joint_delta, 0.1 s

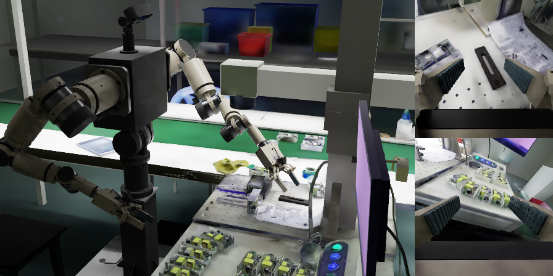R joints 47 -94 80 117 -56 -11 -151, 286 -453 77, 93 -1 -38, 10 -95 29, 76. L joints -130 -114 156 -40 10 42 -53, 641 14 49, 68 -34 -65, -45 -89 -1, 66. Camera 898 -1615 833, -32 88 -34, 94 34 0

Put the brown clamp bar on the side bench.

L512493509500512487499501
